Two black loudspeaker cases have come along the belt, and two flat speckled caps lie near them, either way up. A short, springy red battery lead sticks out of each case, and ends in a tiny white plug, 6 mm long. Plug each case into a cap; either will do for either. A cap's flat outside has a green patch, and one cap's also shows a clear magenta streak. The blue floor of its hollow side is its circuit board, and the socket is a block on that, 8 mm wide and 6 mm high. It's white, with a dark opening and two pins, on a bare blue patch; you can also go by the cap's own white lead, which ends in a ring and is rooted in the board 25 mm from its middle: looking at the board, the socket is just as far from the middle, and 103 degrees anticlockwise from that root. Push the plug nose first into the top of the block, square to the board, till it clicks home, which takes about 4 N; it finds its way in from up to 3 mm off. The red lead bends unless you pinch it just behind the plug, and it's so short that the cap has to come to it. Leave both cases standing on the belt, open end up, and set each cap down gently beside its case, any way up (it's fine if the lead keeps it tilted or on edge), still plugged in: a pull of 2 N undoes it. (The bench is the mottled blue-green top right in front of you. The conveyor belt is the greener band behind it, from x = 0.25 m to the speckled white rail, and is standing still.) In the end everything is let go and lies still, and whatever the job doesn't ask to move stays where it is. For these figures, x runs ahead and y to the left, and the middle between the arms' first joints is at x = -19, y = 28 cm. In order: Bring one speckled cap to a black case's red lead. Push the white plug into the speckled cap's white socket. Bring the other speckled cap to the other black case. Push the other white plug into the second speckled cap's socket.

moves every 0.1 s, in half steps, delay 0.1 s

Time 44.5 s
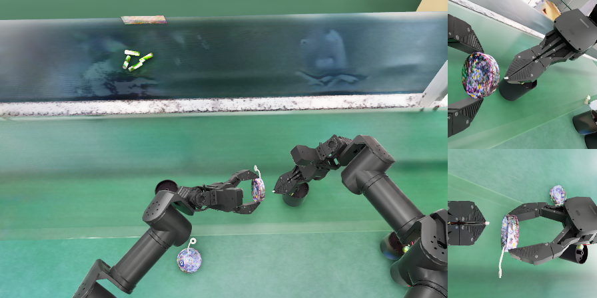C560 R539784372445581481474505596001e605714303 L526785376573556539504553415074e426754285

L503502497
L504502494
L504502494
L501502497
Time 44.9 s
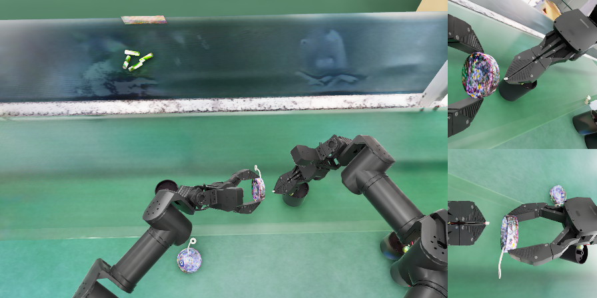C560 R539784372445581481474505596001e605714303 L526785376573556539504553415074e426754285

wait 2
L507504501
L514504502
L515502504
L511500506
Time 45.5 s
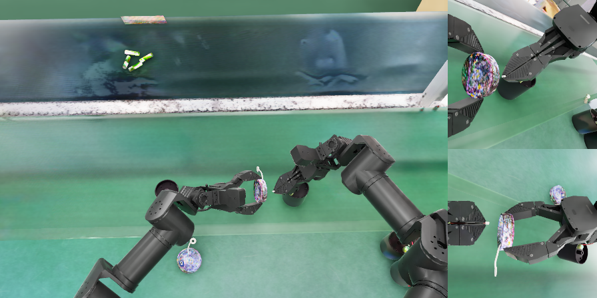C560 R539784372445581481474505596001e605714303 L528786375573557538504552415074e427754286

L510502507
L511500506
L509500505
L509500505
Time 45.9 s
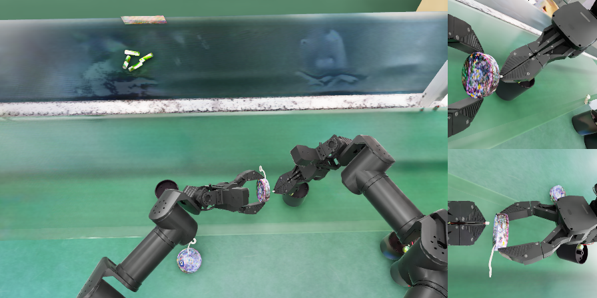C560 R539784372445581481474505596001e605714303 L530787376573557538504552415074e429754286

L509500505
L506498504
L504498505e495492509
L505498507e496490511
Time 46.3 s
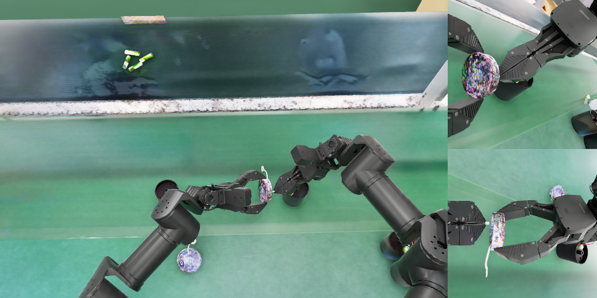C560 R539784372445581481473505596001e605714303 L532787376573556538504552415074e430754287

L502500505
L503500503
L505498502
L505498502
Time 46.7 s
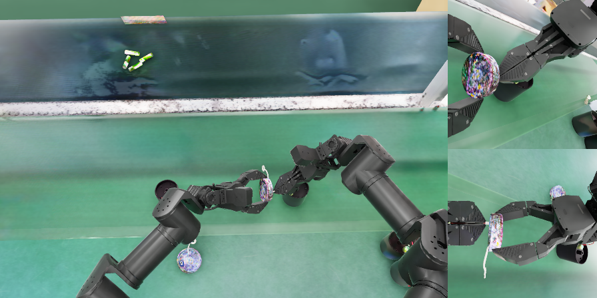C560 R539784372445581480473505596001e605714303 L532788376573557538504552415074e430753288

L505498502
L507500501
L508500503
L508498503
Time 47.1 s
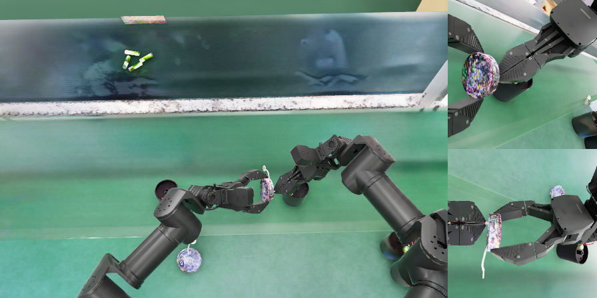C560 R539784372445581481474505596001e605714303 L533788377573557538504552415074e430753288

L507498501e495490509
L507498501e495490509
L503500503
L505500502
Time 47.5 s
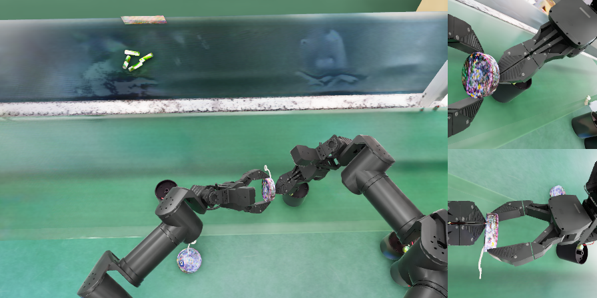C560 R539784372445581481473505596001e605714303 L534788377573557538504552415074e430752289

L507500501
L505498502
L504498500
L504498500
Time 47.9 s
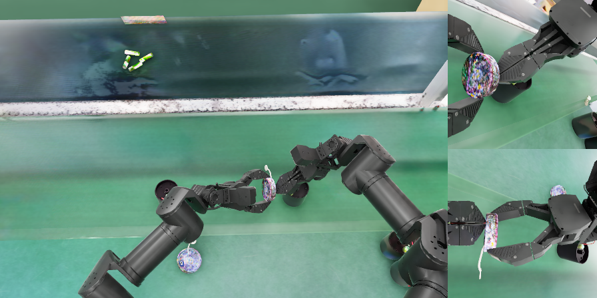C560 R540784373445581481474505596001e605714303 L535788377573557538504552415074e431752290

L504498500
L504498500
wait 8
R497500499500498500515
R497500499500498500515
R496500500502500499512
R497500497500500500505
R498500496
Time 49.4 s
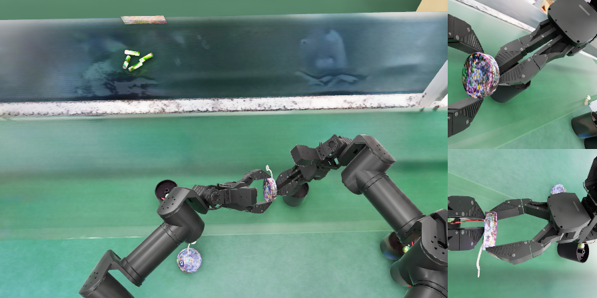C560 R540784373445581482474504597013e605714303 L535788377573556538504552415074e431752290

R498500496
R498500496 L497498503
R506492499 L495498502
R514484502 L492498501
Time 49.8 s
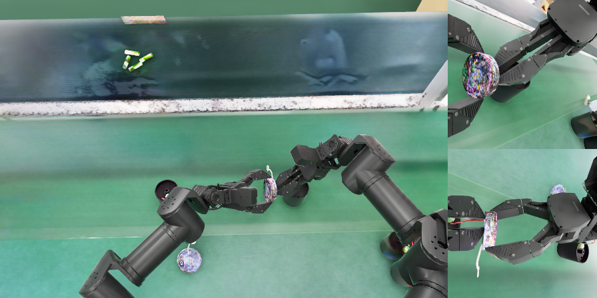C560 R540784373445581481473505596014e605713303 L536788376574556538503552415074e431752290

R517484504 L490500502
R522482510503500501506 L487504506
R527480512502502499505 L487506506
R530486513 L489504505
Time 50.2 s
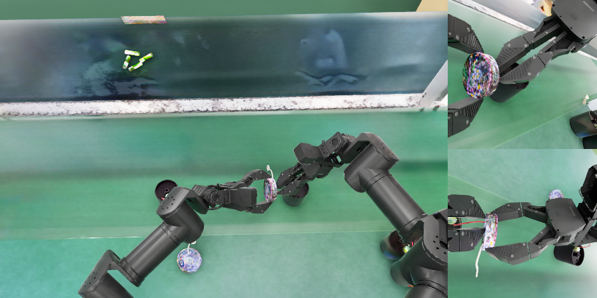C560 R541780372444581479471505596018e606712303 L535787376574556538503553415074e431752289

R527488512 L491512500495492493490
R525488511 L493518494490484487490
R525488511 L497524488488482483490
R524488509 L502518490488482483490
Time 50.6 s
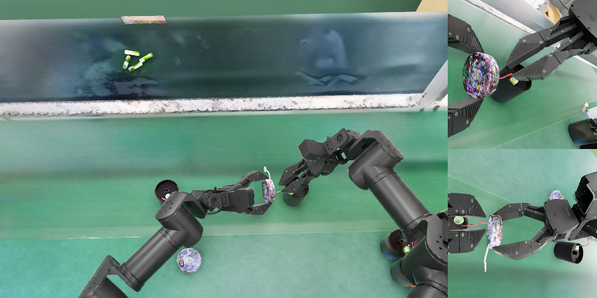C560 R544778373445581479472505596018e606711303 L535790376574553541513549414074e430754286

R521492508 L499514494492488491490e495510485
R519492509 L501510493493490490490e494506487
R519492509 L499514494493488490490
R522492510 L500518491492488491490
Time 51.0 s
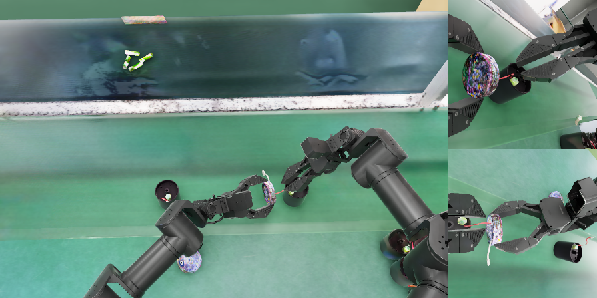C560 R545776374445581480472505596018e607711303 L535792375575549546526542413074e430758282

R518496507 L500510496495494493490
R518496507 L501506497497494493490
R517494508 L499508498494492492490
R517494508 L501512493492492492490
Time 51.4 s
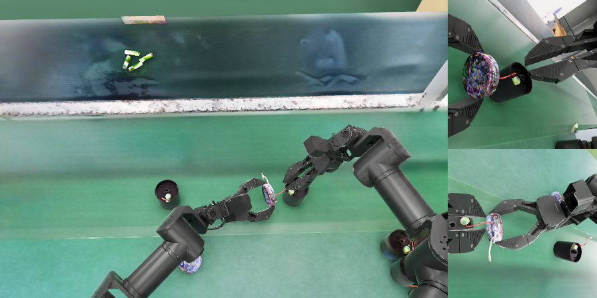C560 R546774374445581480472505596018e607710303 L536794374575546548533537413074e431760279

R518496507 L499510498494490492490
R518498507 L501506497498494495490
R517496508 L499506498496496495490e491498500
R517496508 L500504500496494495490e492498501
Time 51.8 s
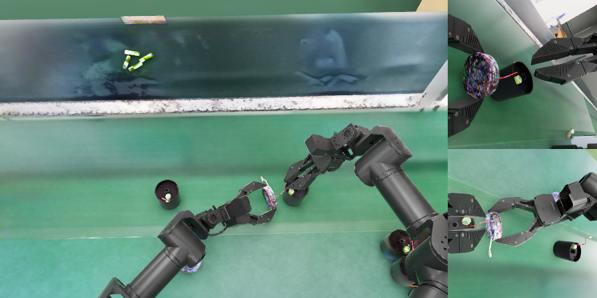C560 R547773374445581480472505596018e607710303 L536796373575544550540531414074e432762276

R517496508 L499508498497494497490
R517496508 L502506495496496495490
R516496506 L500508496498496495490
R516496506 L498506501498494495490
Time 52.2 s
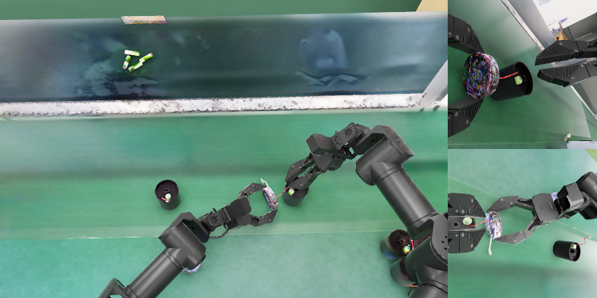C560 R548772374445581480472505596018e607709303 L537797373574543552543529414074e432762276

R516498506e504486500 L499508498496494495490
R514498507e503486501 L499504498e493496503
R518500507 Le490494507
R518500507 L498502501500498500490
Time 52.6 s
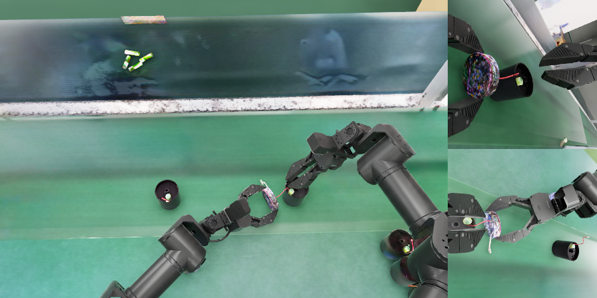C560 R548771375444581480472504596018e608707303 L537798372573542553547526415074e432763275

R518500505 L502502499
R518500505 L501504497497498497490
R516498506 L500502500
R516498506 L498504501498496496490
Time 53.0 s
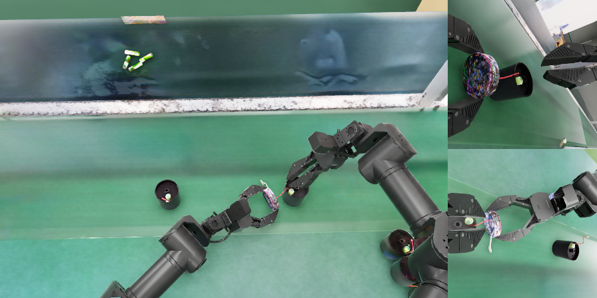C560 R548771375444581480472504596019e608707303 L537798372573541554548525416074e432763274

R516498506 L498504501
R516500506 L497506499e490494507
R516502506 Le489492509
R515502504 L496502502
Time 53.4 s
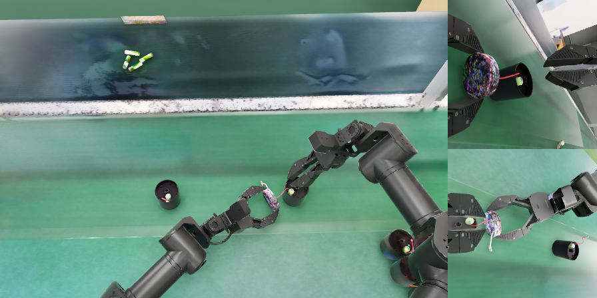C560 R549770375445581480472505596019e608707303 L537798372573540555550523416074e432763274

R513502505
R513502505
R511502504
R506502504
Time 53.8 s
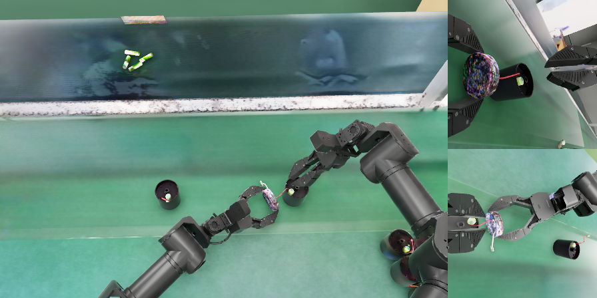C560 R550770375445581480473505596019e608707303 L537798372573541555549524416074e431762275

R503500503
hold
hold
hold
L500500500498500501514
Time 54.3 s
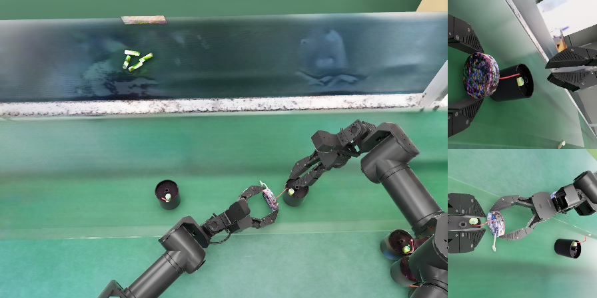C560 R551770376445581481473505596019e608707303 L537798372573541555549524416074e431762275

L500500500498500501510
L502498499500500500508
hold
hold
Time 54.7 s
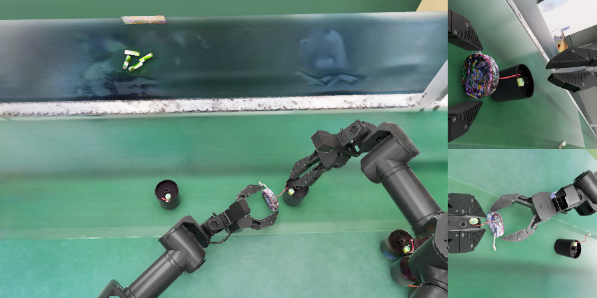C560 R551770376445581481473505596019e608707303 L537798372573541555550523416083e431762275

hold
hold
R490502493501506502511 L490496493
R479504487502510505511 L483492486
R479506481500508504508 L479492487
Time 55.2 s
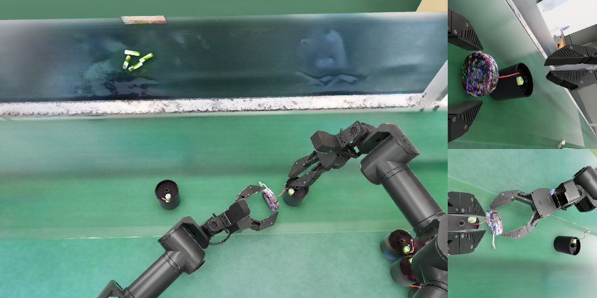C560 R549770376443581484476503597024e610707302 L536798371573541554549523416083e430762274

R480508480500510504510 L482488488500500500505
R476506480500510504508 L483486490500498500505
R477510477498510505506 L481484491
R483506486500506504500 L488490492
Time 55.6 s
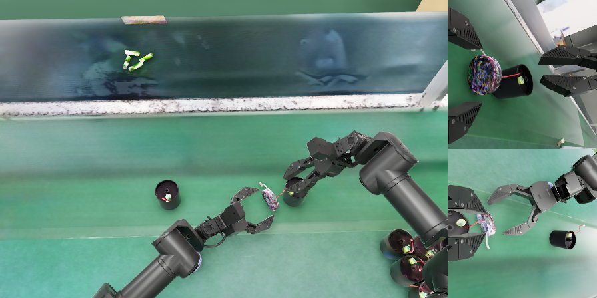C560 R545771373440579489484502599035e615707298 L533795368573541555550523416087e426762272

R486508484499504503509 L489490496
R480506485500508504508 L489486494
R476508480500510504506 L484482494
R483508481499506503500 L487486495
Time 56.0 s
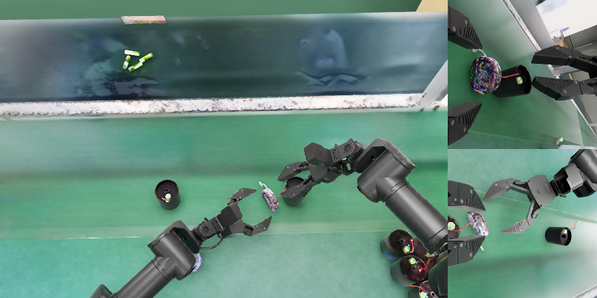C560 R541772371437577493490501600042e617707295 L531793367573541555550523416088e423762271

R480508480499506503508 L489486496
R478508484500508504508 L489484496
R475510478500506504506 L489480496
R478510479499508503500 L490482498
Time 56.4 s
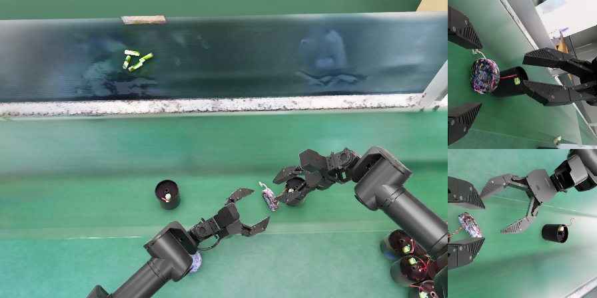C560 R536773368435576498497500600051e620708292 L529789365573541555550523416088e421761270

R478508479499508503508 L492482497
R476508480500506504508 L492482497
R475510478500506504506e507516486 L493482499
R477512477499508503500e505518487 L493482499
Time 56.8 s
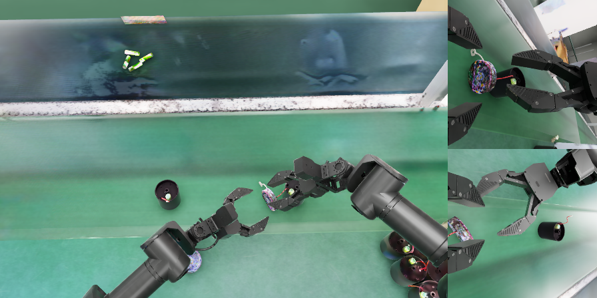C560 R531775365433574503503499600058e621709290 L528786364573541555550523416088e419761269

R484508483 L494486501
R486506484499502503508 L485492496500500496500
R486506489499504503508 L476496491
R484508483499504503506 L472500486498500496500
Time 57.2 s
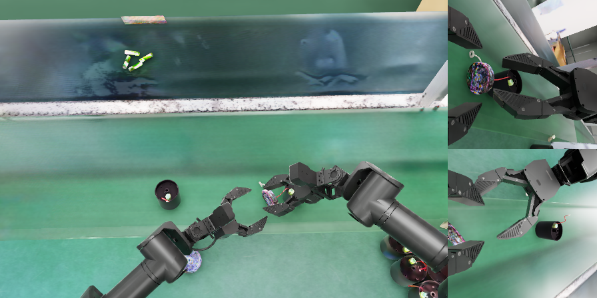C560 R528776362432573505506499600064e622711288 L525784363573540555550523416088e416761268

R483508486499506503500 L476494484498500495500
R482508484 L472496486498498495500
R482508484499504503500 L473496488499498494500
R483506486 L475498487498498495500
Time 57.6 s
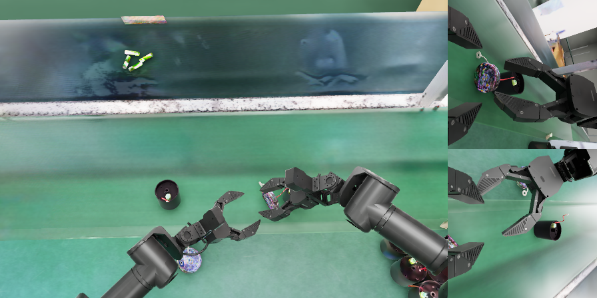C560 R525777361431572508510498600066e622711288 L521783360575538555551520416088e413760264

R486508482499504503508 L475498487498500495505
R483508486499506503508 L475496487499500494505e488502473
R481510482499504503506 L472498486e489502470
R481508482499504503500 L474498485498498496500
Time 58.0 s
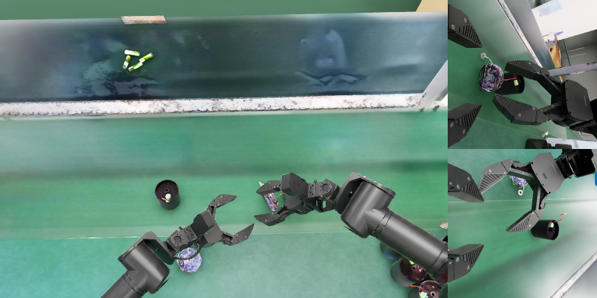C560 R521778359430571511514498599072e623712287 L516783357576536554552517416092e409760259

R481508482499504503500 L473494488498498495500
R482508484499504503500 L472496486498498495500
R482508484498504501500 L473496488500500496500
R481510482498504501508 L475498487499500494500
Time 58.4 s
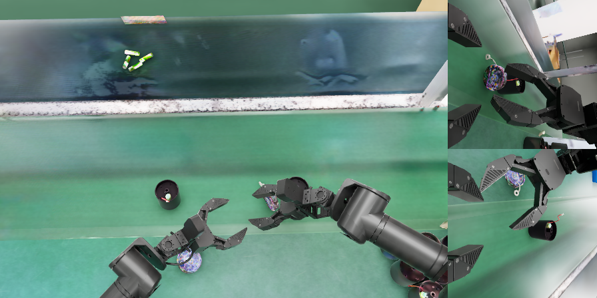C560 R518779356430570514518498598073e623714286 L510782354577533554553514416093e405759253

R477508482499504503508 L475498487498498495500
R479510481499504503506 L474500485498498496500
R477508482499504503500 L472496486498500496500
R476508480499504503500 L472498486498500495500
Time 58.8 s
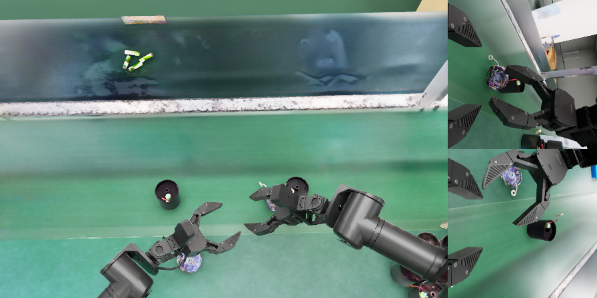C560 R514780354430569517521498598081e623715286 L506781351578531554554511416093e402757249

R476508480500502504500e496520495 L473496488499498494500
R479508481499502503500e495520493 L475498487
R479510481499504503508 L475498487498500496500
R473508479499504503508 L475496487498500495500
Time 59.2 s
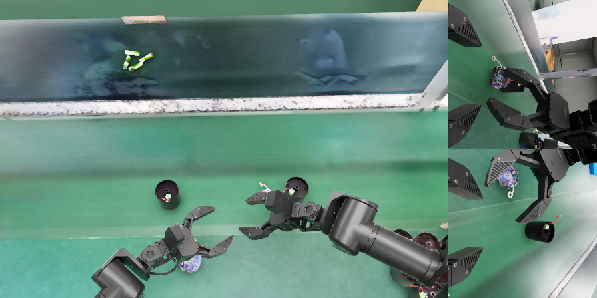C560 R511781352429568520525497597082e622718285 L501781348579529554555509417093e399755245

R475510478497504503506 L472500486498498495500
R475508478499504503500 L472498486498498495500e492494473
R476510480499504503500 L474498485
R473510479498502505500 L472496486500498496500
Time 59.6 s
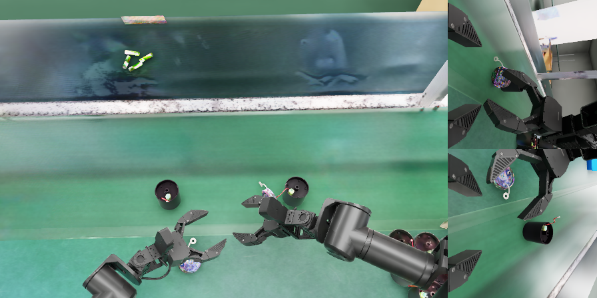C560 R506783349429567523529497596088e621720285 L495780345579527555555505417093e396753240

R476510480499502503500 L474496485499500494500
R475510478499504503508 L474500485
R474510476499504503508 L471500489498498496500
R474512476497504503506 L473498488498498495500
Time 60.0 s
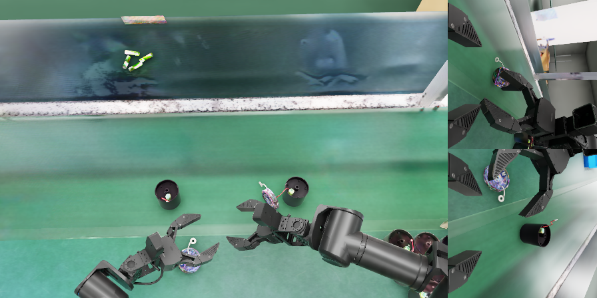C560 R502784347429565526532497595092e620722285 L491779342580524555556503417093e394751236

R473512475 L474500485498500495500
R473514475499502503500 L472500486498500496500
R474512476499504503500 L470500487498498496500
R474512476497504503500 L473498488498498496500
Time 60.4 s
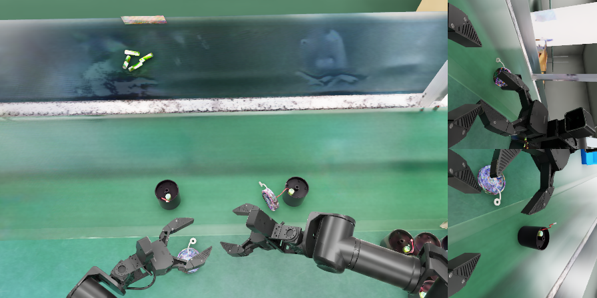C560 R497786344429564529536497593096e618726285 L485778339581521555556499417093e391748232

R474512476e487528495 L475500487498500495500
R473514475499502503500e486530493 L474498485e498494477
R472510477499506503500 L470500487498498496500e498492475
R472510477497504503500 L473498488498498495500
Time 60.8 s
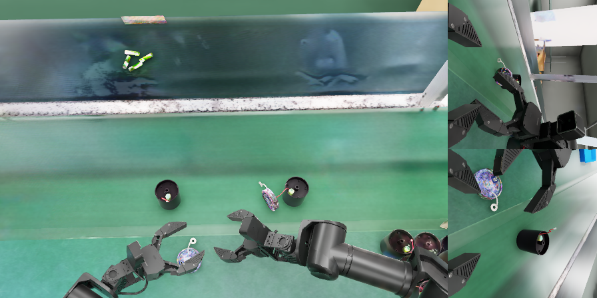C560 R494788341429563532539497592096e615730285 L481778336582519554556497417093e390746229

R472510475497502503500 L472500486498498495500
R473512479499504503500 L472498486
R473512475499504503500 L474500485498500496500
R473512475 L475498487498500495500
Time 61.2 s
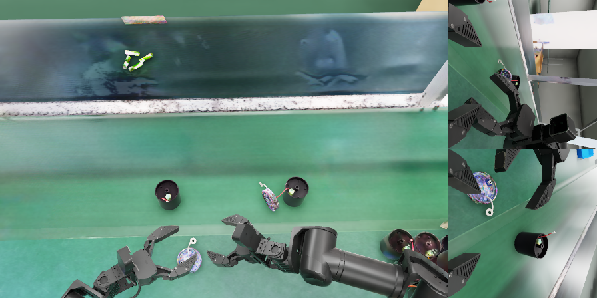C560 R488789338430562535543498590096e612734285 L475777333582516555556493418093e389743225

R472512475499502503500 L473500488
R472512477499504503500 L472498486498498496500
R473514473497504503500 L472498486498498495500e502494479
R472512475497504503500 L472502486498500495500
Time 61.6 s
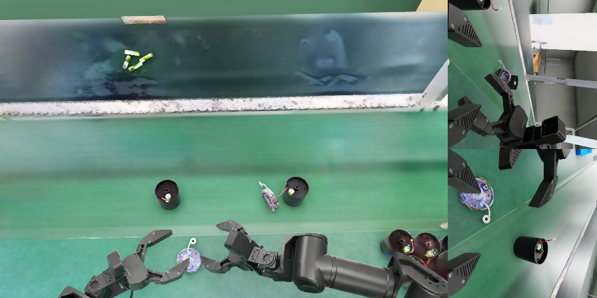C560 R484791335430561538546498589096e609738284 L470777330582515555556490418093e388741222

R472512475499504503500 L473498488
R475512478e481530487 L474498490498498496500
R482510479499500503500e485522487 L482500493
R482506484497502503500 L484502494
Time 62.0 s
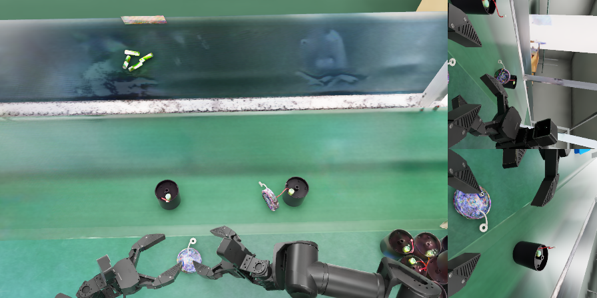C560 R479793332430560539548498588096e605743283 L466776327582513555556487418093e388739219

R483506486499504503500 L483498492501498497500
R481510482 L482498493500498496500
R483510481 L483500492
R485508485498502501500 L484498494
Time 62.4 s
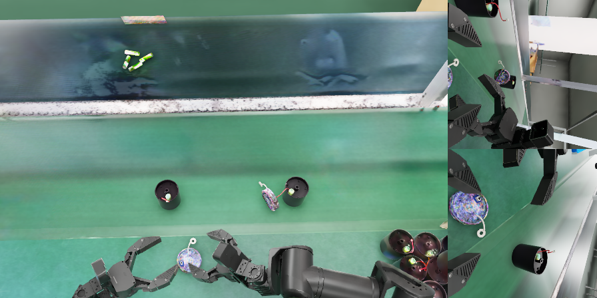C560 R477793330430559541550499587096e603745282 L464776326582511556557486419093e388739218

R487508486 L487498495499500498500
R487510486498502501500 L487498495
R488508488 L489500496
R489508485 L489500496499500498500
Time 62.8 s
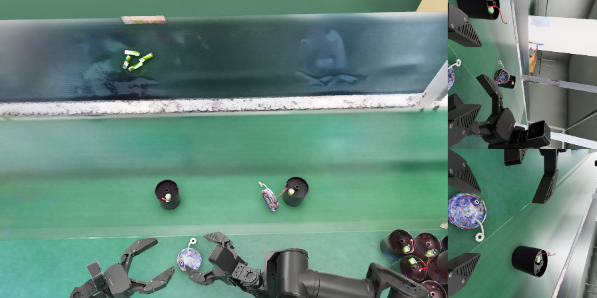C560 R475794329431559542552499586096e601747282 L461776325582510556557485419093e387737217

R491506489 L489500496
R492506491499500503500 L490500498
R492506491 L490498498
R493508488 L492498497499500498500
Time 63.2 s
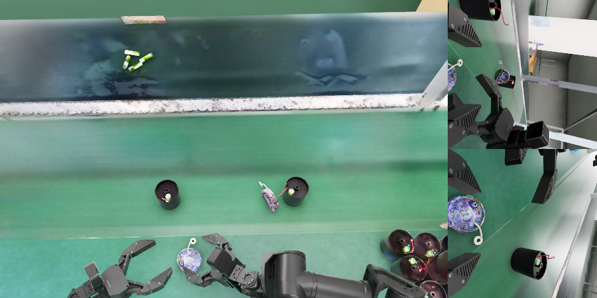C560 R473795328431558543552499585096e600748281 L460775324583510556556484419093e387737216

R491506489498502501500 L493500499
R493506490 L493500499
R493506488 L493498499
R494504492 L493498499
